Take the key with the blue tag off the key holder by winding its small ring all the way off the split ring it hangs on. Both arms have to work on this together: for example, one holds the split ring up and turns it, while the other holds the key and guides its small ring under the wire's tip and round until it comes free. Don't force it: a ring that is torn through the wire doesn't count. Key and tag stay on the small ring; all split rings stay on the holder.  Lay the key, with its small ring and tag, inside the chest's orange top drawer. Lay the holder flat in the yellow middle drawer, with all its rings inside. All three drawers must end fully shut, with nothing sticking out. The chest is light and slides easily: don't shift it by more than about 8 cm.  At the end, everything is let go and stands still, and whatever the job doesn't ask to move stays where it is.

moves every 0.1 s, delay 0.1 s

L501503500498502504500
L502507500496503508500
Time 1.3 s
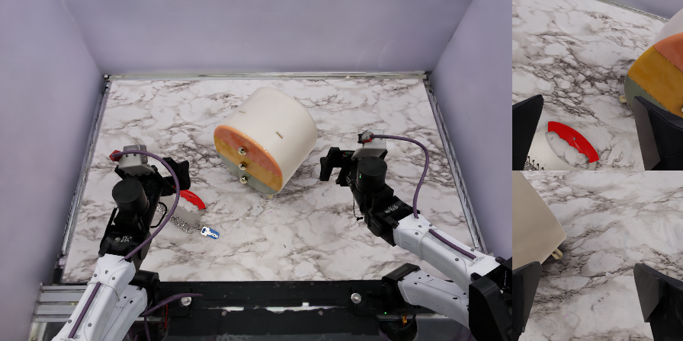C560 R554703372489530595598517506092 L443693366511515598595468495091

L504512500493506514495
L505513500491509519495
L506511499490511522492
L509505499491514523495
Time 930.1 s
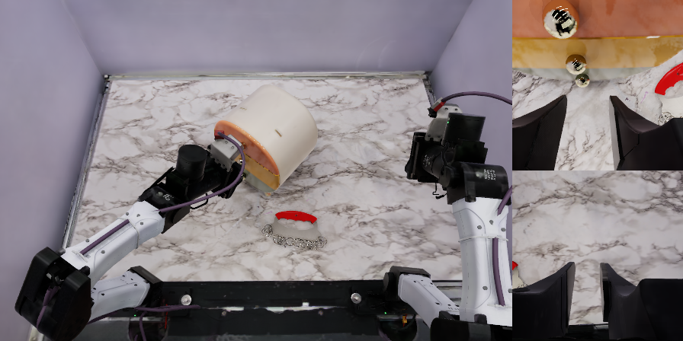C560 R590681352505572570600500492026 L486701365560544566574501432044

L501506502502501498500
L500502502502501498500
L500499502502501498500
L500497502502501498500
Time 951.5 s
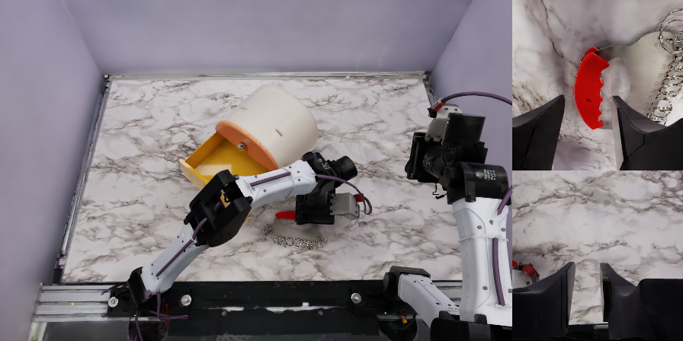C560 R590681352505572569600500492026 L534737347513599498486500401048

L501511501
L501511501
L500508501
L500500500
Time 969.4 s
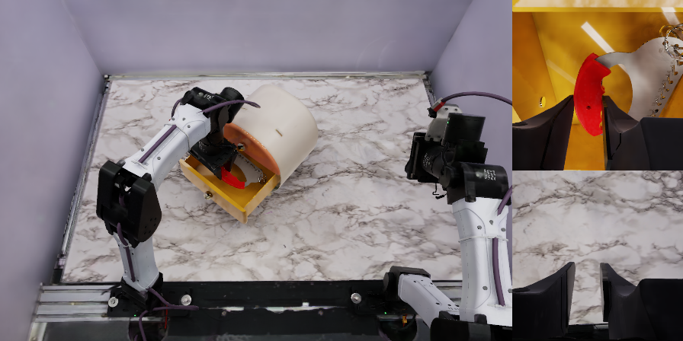C560 R590681352505572569600500492026 L475705364489599509567501574030

L497512497
L498512497
L498511498
L498510498
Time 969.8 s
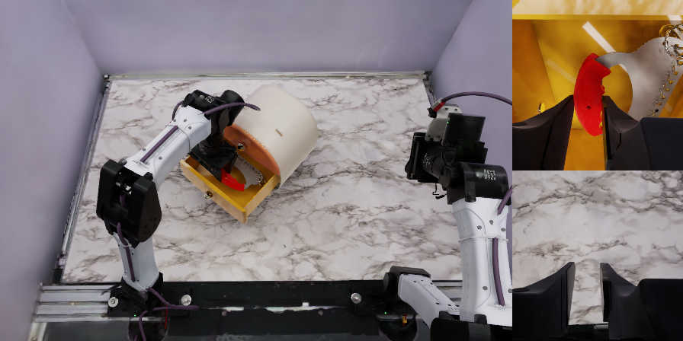C560 R590681352505572569600500492026 L475707364488599508567502574030

L498510497
L498510498
L498509497
L497509497
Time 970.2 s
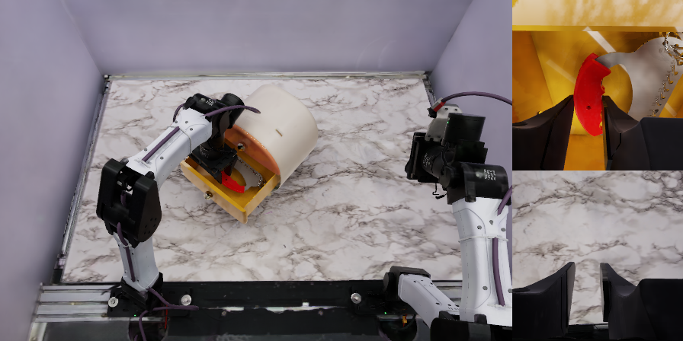C560 R590681352505572569600500492026 L475710364488599508567502574030

L500500500
L500500500
hold
hold
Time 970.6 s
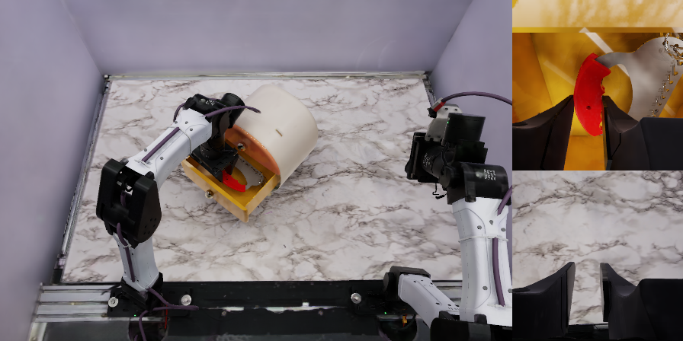C560 R590681352505572569600500492026 L475710365489599509567500574030

L499502498
L499502498
L499502498
L499501498
L499501498
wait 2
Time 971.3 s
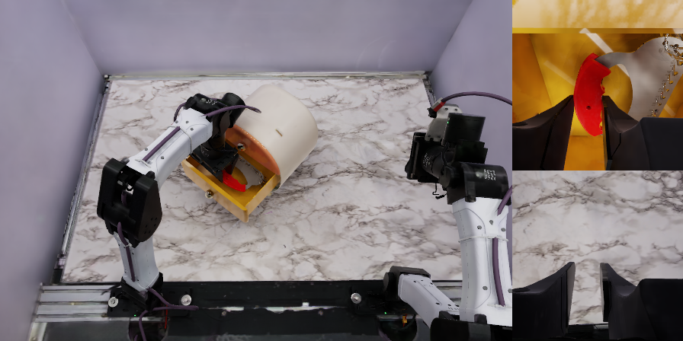C560 R590681352505572569600500492026 L475710365489599509567501574030

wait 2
L500502499
L500505499
L499507499499500500490
L499509498
L499509498498500500514
L499508499498500500507
L500506499499500499507
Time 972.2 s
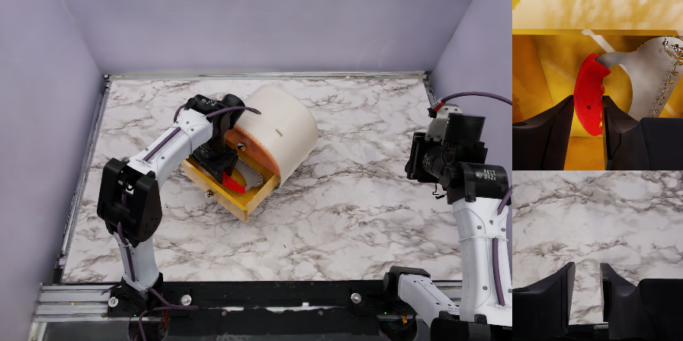C560 R590681352505572569600500492026 L475711364488599508567502574034

L500505500
L500505500
L500505499
L500505500
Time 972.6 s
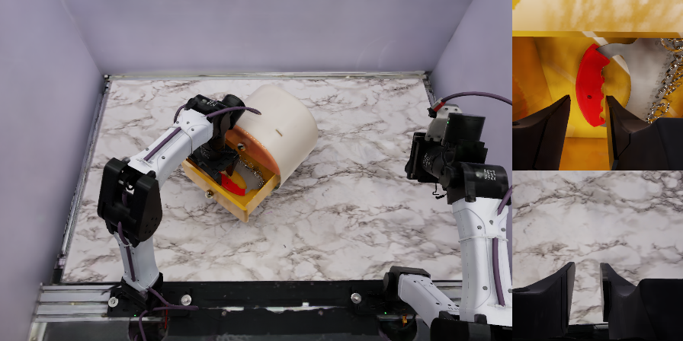C560 R590681352505572569600500492026 L475711364488599507567503574037

L501503500
hold
hold
hold
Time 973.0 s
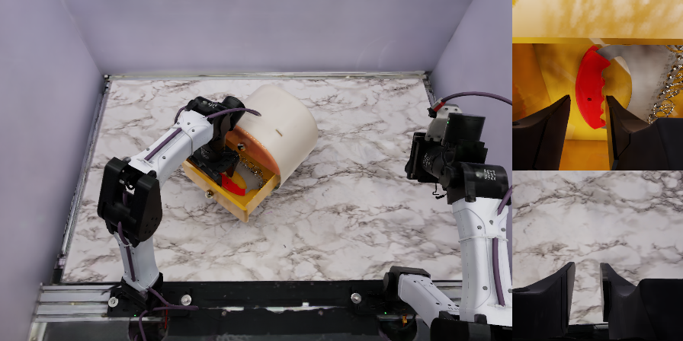C560 R590681352505572569600500492026 L475712364488599507567503574037

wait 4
L499493500
L499486500
L499476500
L500467500
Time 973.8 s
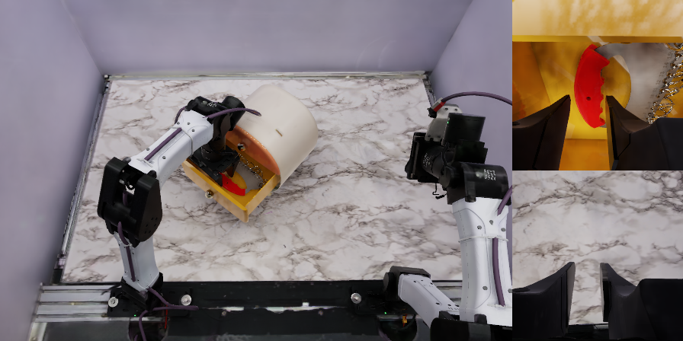C560 R590681352505572569600500492026 L476711364489599507567502574037

L498463498502500499500
L494464493502500498500
L491465489503500497500
L490460488506500494500
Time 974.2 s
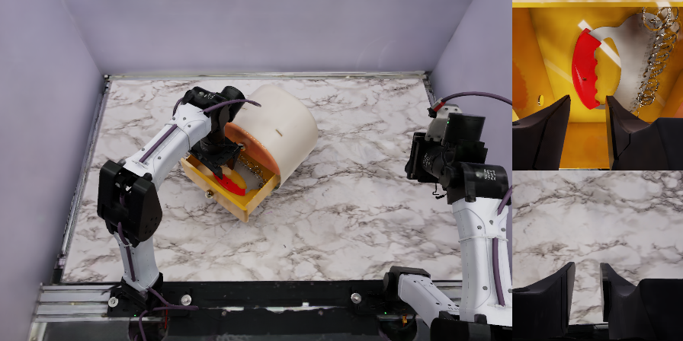C560 R590681352505572569600500492026 L476704365491599509567500574037

L489454489510500492500
L487454488512500491500
L490465490511505493500
L494478492509509497500
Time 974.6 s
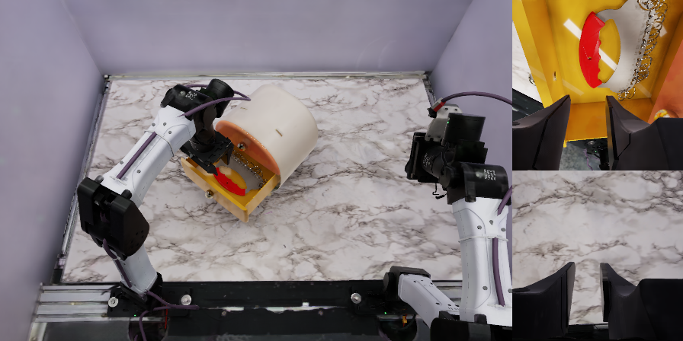C560 R590681352505572569600500492026 L474693362498598518566488574037

L498485495510514500500
L501487499513518501500
L502483501517521500500
L503477503520522500500
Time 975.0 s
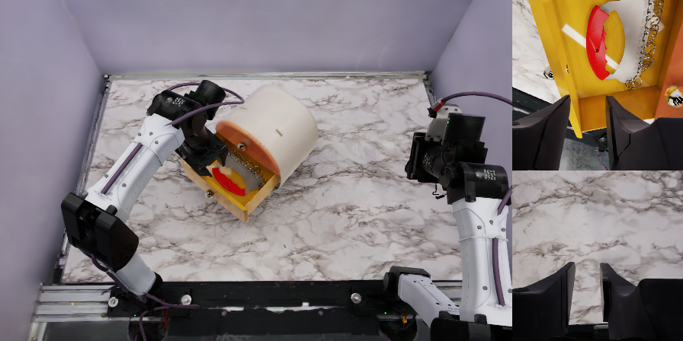C560 R590681352505572569600500492026 L472690359501597524574483566037

L503474505522522501500
L503475506523522503500
L502477505523522504500
L501478505523522505500
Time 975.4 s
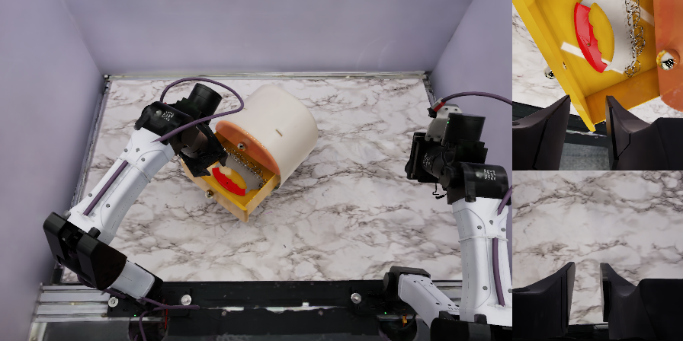C560 R590681352505572569600500492026 L473685358509592538585473546037

L498478503524521504505
L496478501524521504505
L493483496525521504505
L491485493525521503500
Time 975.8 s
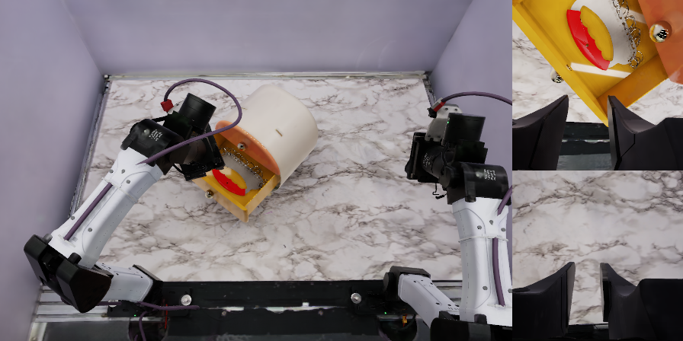C560 R590681352505572569600500492026 L472682355515585550593470523041

L489494488525521503500
L487499485525521503500
L489507484524521502500
L491512484523521502500
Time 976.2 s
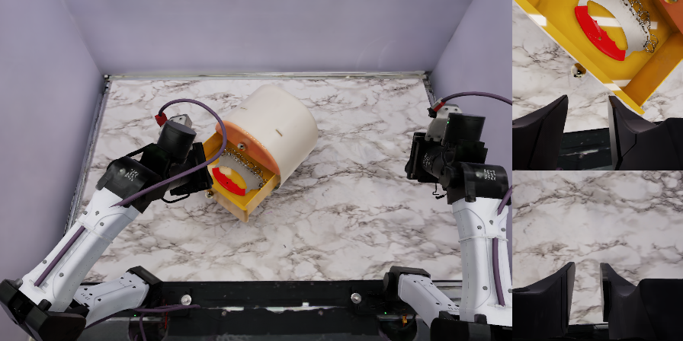C560 R590681352505572569600500492026 L465684348522576561596472500042

L496508492520517501500
L499511495520518500505
L501513497520518500505
L503512499518515500500
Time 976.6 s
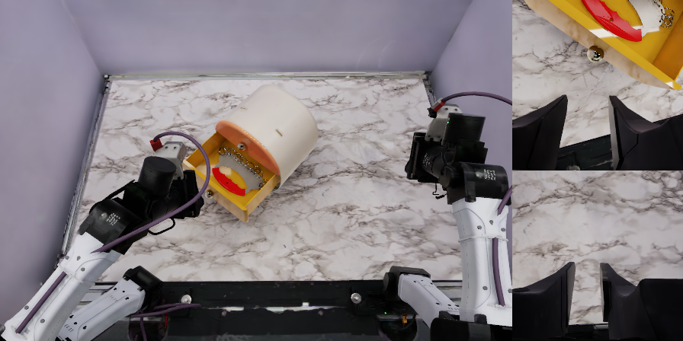C560 R590681352505572569600500492026 L461692340531567567595476480044

L504510502518515500500
L507503508519515499500
L507505509518515499500
L509502512519516500500
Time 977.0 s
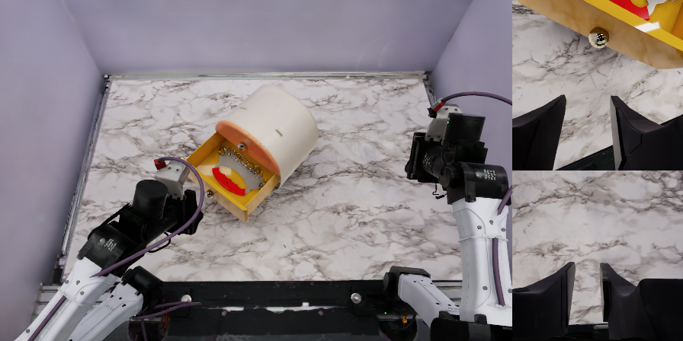C560 R590681352505572569600500492026 L460701337539561569592481465046

L511496515520517499500
L512492516519516499500
L512488517519516499500
L512485517520516499500
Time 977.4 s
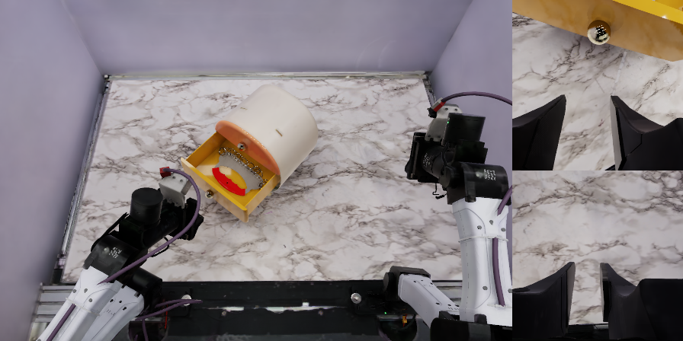C560 R590681352505572569600500492026 L460706339546555569587486453046

L512484517520516499500
L511483515518514498500
L511482514518513499500
L510483513518513499500
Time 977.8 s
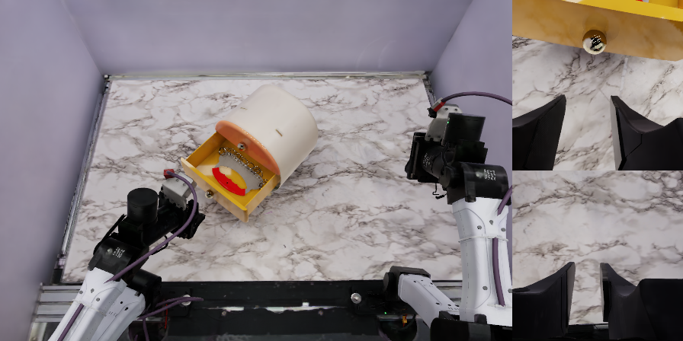C560 R590681352505572569600500492026 L462707341553549569582492443046

L508484511515510499500
L506484509512507498500
L507482508511505498500
L506483507509504498500
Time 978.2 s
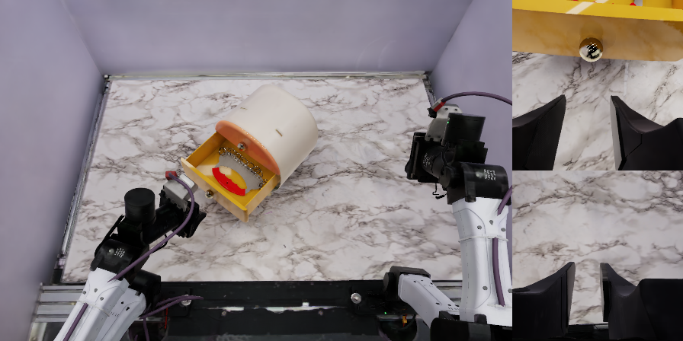C560 R590681352505572569600500492026 L463707343558544569578497437046

L505485507508503498500
L505486506507503498500
L504487505507502498500
L502490504505501499500
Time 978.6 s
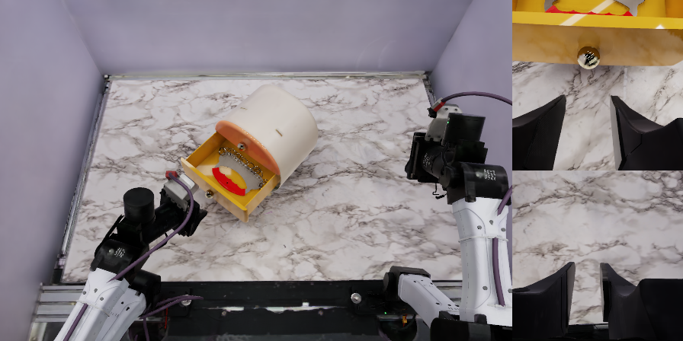C560 R590681352505572569600500492026 L464705344560541569576499435046

L501494503503500499500
L500497501
hold
hold
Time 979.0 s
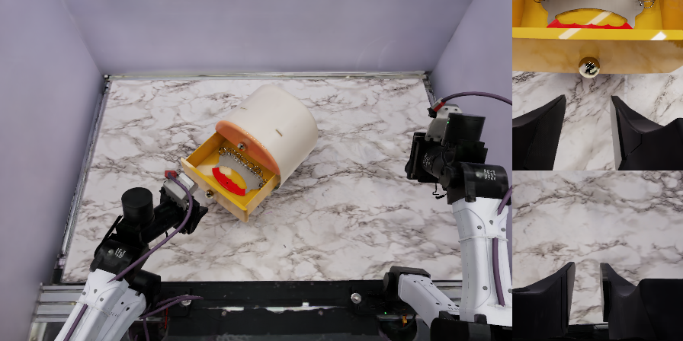C560 R590681352505572569600500492026 L464702344561537570575500434046

hold
L504501505
L508502509
L514503517
L518503524
L520500528
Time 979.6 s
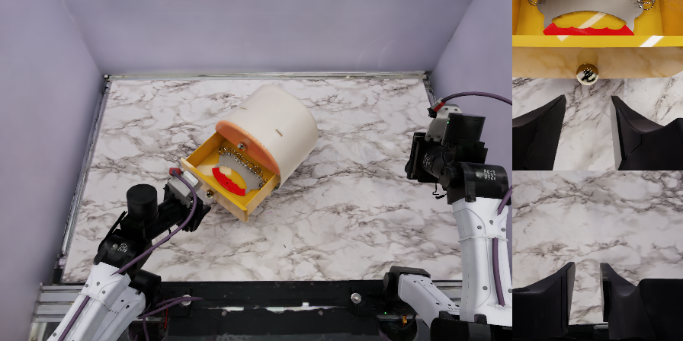C560 R590681352505572569600500492026 L467704347562539568574500433046

L521495531502497498500
L522488533504496497500
L523481535506496496500
L524478537507496496500
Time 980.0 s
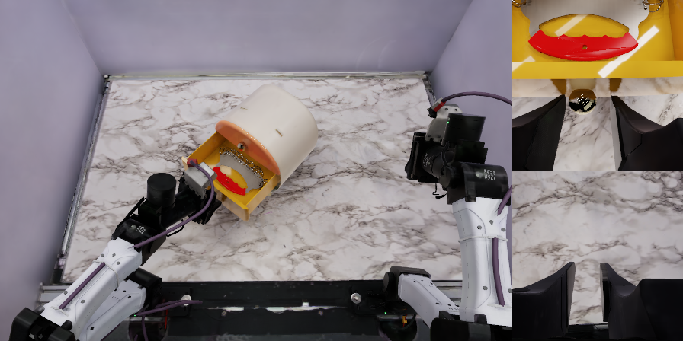C560 R590681352505572569600500492026 L473709353561545565573499432046

L525478536507496496500
L525478536506496496500
L525478536506496496500
L525479536506496495500
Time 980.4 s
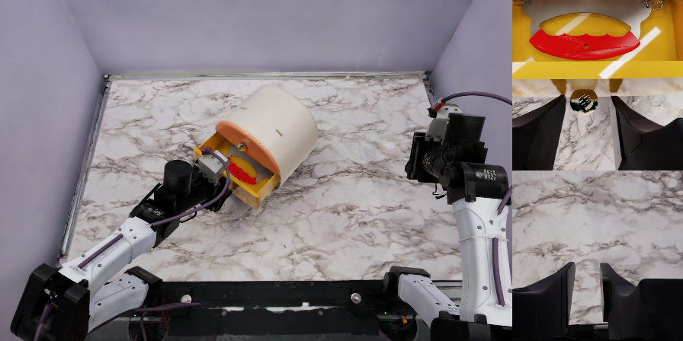C560 R590681352505572569600500492026 L480709361560545566574500432046

L526480535506497495500
L521481529506497496500
L517482523505497496500
L513482517505497496500
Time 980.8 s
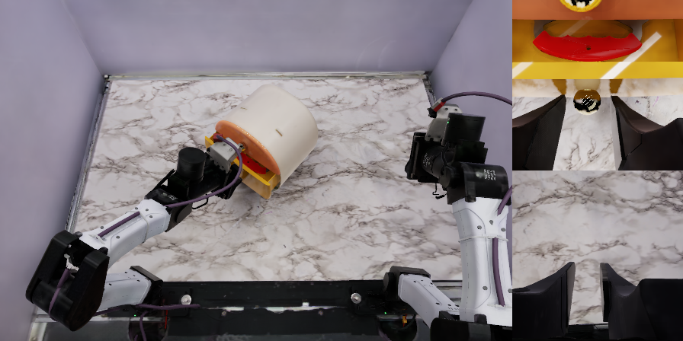C560 R590681352505572569600500492026 L486709369561544566574500433046

L511483515504497496500
L512485515504497497500
L512485515504497497500
L512486515503498497500
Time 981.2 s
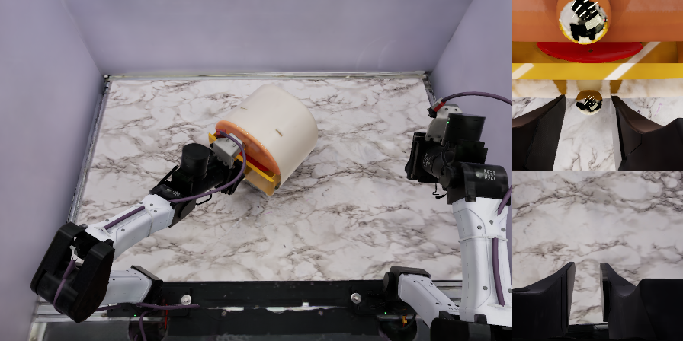C560 R590681352505572569600500492026 L487708371560543567574500433046

L512486514503498497500
L512486514503498497500
L512487513503498497500
L510487511503498497500
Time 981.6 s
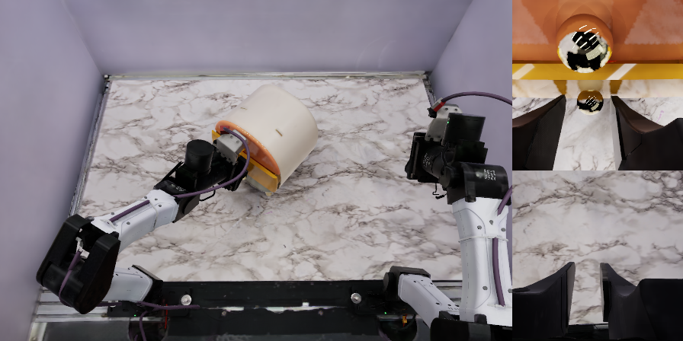C560 R590681352505572569600500492026 L489708374560543567574501433046

L509487509503498497500
L506487506503498497500
L504487503503497497500
L502487502503498497500
L501487500503498497500
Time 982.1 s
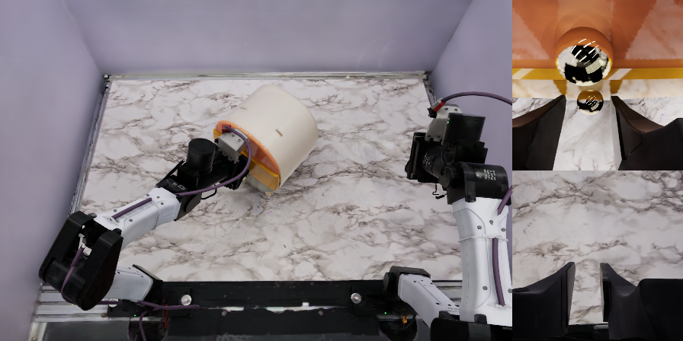C560 R590681352505572569600500492026 L490708375560543567574501433046

L497486496503498497500
L494486491503498497500
L490489487502498497500
L489495486
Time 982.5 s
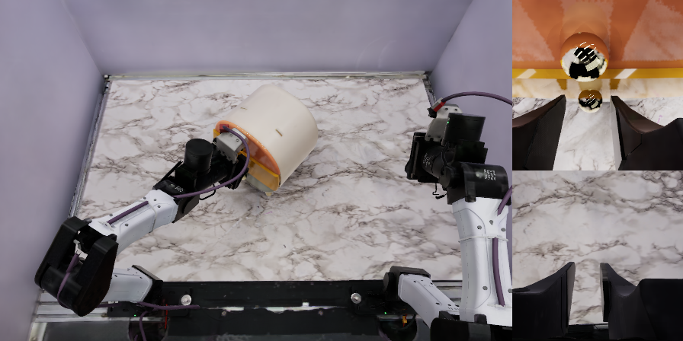C560 R590681352505572569600500492026 L489705374561539569574501433046

L490500487
L491503488497498500500
L491505489497498500500
L491506489496499501500
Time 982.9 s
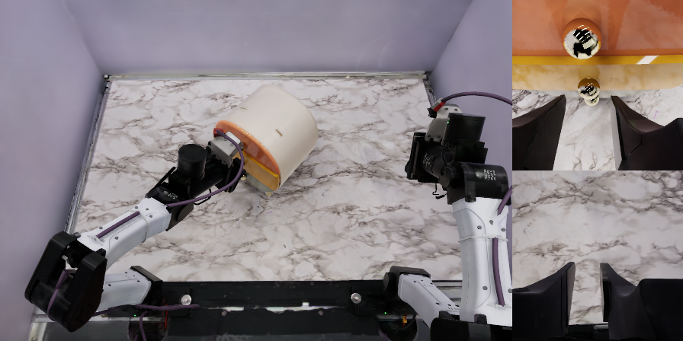C560 R590681352505572569600500492026 L487702371562536570574502433046

L490506489496499501500
L490506488496499501500
L492507489496499501500
L494508491496499501500
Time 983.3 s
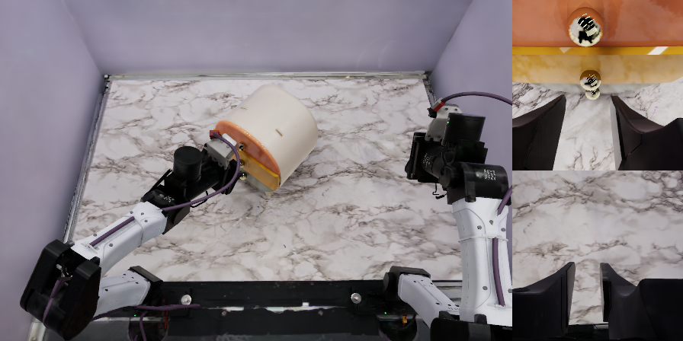C560 R590681352505572569600500492026 L485701369561536570575502434046

L496508494496499501500
L496509494496499501500
L496509494496499501500
L496509494496499501500
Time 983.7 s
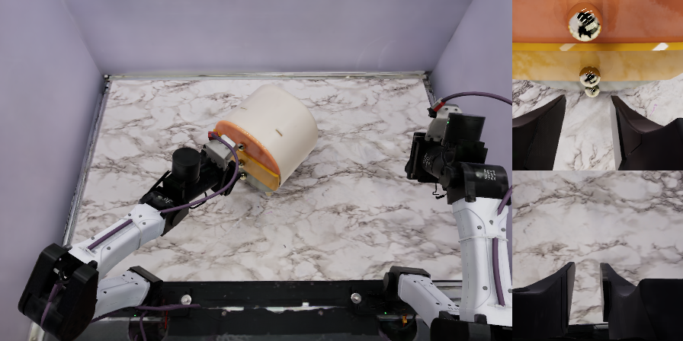C560 R590681352505572569600500492026 L485701368561536570575502434046

L497507496497499501500
L498503498
hold
hold
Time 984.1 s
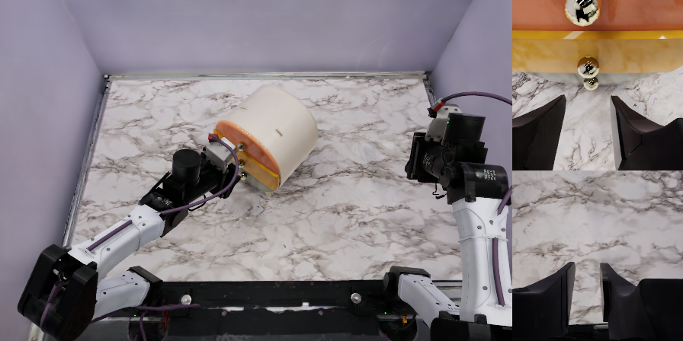C560 R590681352505572569600500492026 L484703367561539569575501434046

hold
hold
hold
L503500505
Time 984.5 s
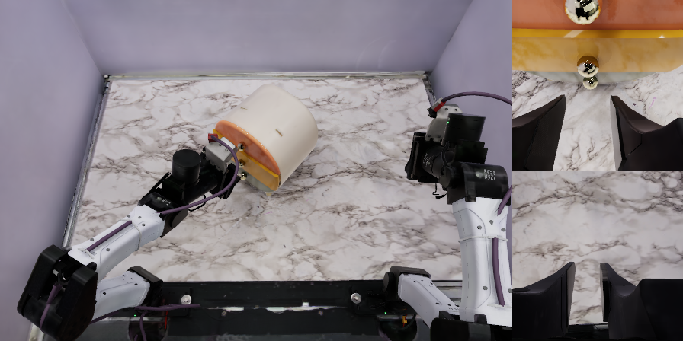C560 R590681352505572569600500492026 L484703367561539569575500434046

L506500509
L511500515
L515498520
L516490521504499498500
L516482522506499496500
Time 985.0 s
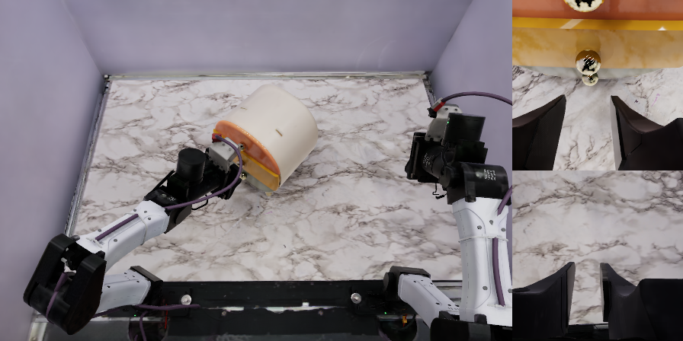C560 R590681352505572569600500492026 L485708368559545567576499434046

L516480520507499496500
L515481518507500496500
L515483516506500497500
L515484515506500497500
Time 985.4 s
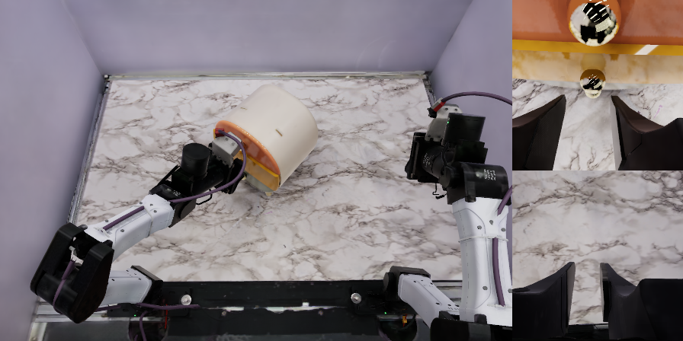C560 R590681352505572569600500492026 L487708372559543569576499436046

L515483515506501497500
L515483516506501497500
L515484516505501498500
L515484516505501498500
